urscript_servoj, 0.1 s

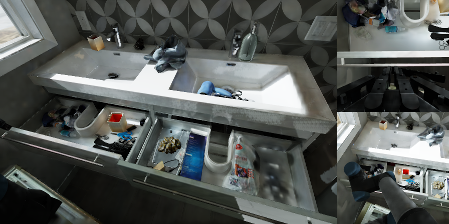R joints -146 -109 145 -137 -98 34, 216 267 18, 24 0 -97, -2 -100 0, 7. Camera 18 -502 480, 66 25 -71, 29 -95 -6
servoj([-2.5484, -1.8953, 2.5233, -2.3998, -1.7072, 0.5960])
rq_move(234)

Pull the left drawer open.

servoj([-2.3310, -1.6084, 2.5799, -2.7250, -1.7601, 0.7926])
rq_move(255)
